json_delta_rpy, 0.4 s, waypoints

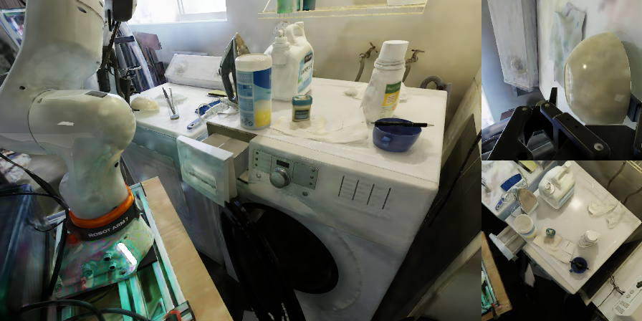R 195 708 -7, 71 56 -43, -36 -24 -90, 74. Camera 89 -482 354, 38 73 -57, 86 -51 -8

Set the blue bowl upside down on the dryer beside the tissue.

{"arm": {"position": {"x": 4.9, "y": -5.3, "z": -12.7}, "rotation": {"roll": -5.9, "pitch": 4.3, "yaw": -1.1}, "grip": 1.00}}
